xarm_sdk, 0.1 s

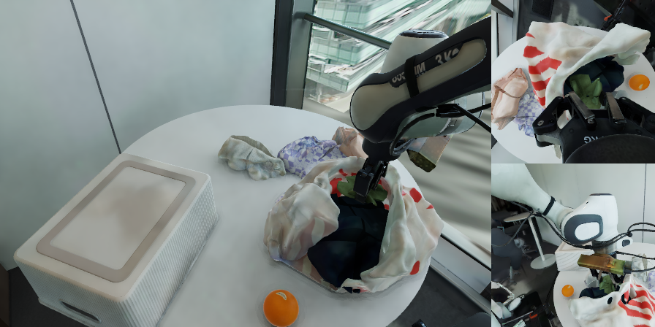R 465 -90 194, 0 1 -100, -50 86 1, 53. Camera 77 340 706, 72 -27 -64, -35 -94 0
arm.set_servo_cartesian([465.5, -89.6, 193.8, 179.6, 0.3, -149.9])
arm.set_gripper_position(514)

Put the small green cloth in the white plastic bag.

arm.set_servo_cartesian([463.5, -93.0, 118.8, 179.8, -0.3, -149.7])
arm.set_gripper_position(142)
